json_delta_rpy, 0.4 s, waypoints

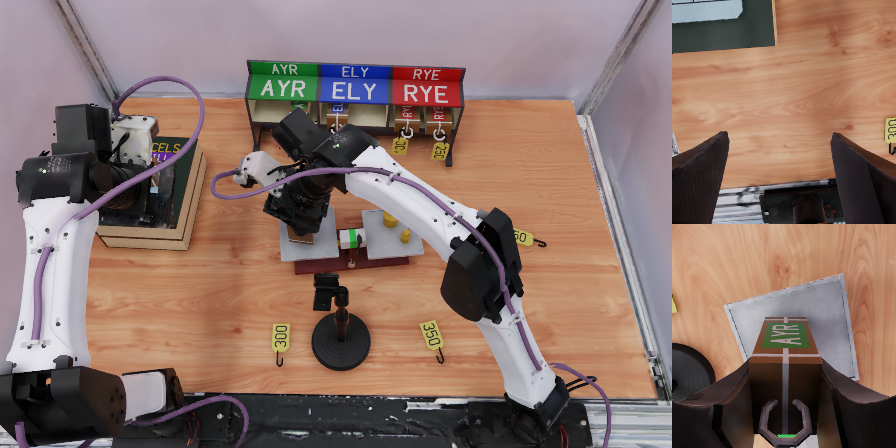R 318 92 148, 7 48 -87, 99 -14 0, 36. L 268 329 247, 51 -5 -86, -12 -99 -1, 74. Camera -164 16 965, 50 1 -86, 2 -100 0

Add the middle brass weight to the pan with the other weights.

{"right": {"position": {"x": -2.4, "y": -3.4, "z": -7.6}, "rotation": {"roll": -0.9, "pitch": 0.9, "yaw": -0.3}, "grip": 0.64}, "left": {"position": {"x": -0.1, "y": -0.1, "z": -0.1}}}
